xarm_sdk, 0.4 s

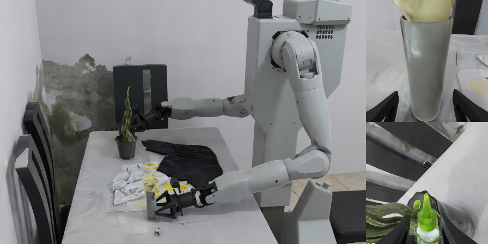R 692 -260 129, 86 34 -37, -12 -58 -81, 34. L 581 379 42, 98 13 -15, 13 -99 0, 61. Camera 619 1800 914, -9 -93 -34, -100 10 0
right.set_servo_cartesian([691.6, -260.1, 129.5, -114.5, -27.3, -56.5])
right.set_gripper_position(322)
left.set_servo_cartesian([581.1, 379.4, 42.4, 178.2, -81.1, 9.5])
left.set_gripper_position(577)

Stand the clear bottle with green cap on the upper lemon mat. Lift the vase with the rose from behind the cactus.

right.set_servo_cartesian([702.8, -254.8, 120.5, -114.5, -27.2, -56.6])
right.set_gripper_position(337)
left.set_servo_cartesian([599.1, 381.7, 42.0, 178.3, -80.9, 9.0])
left.set_gripper_position(586)
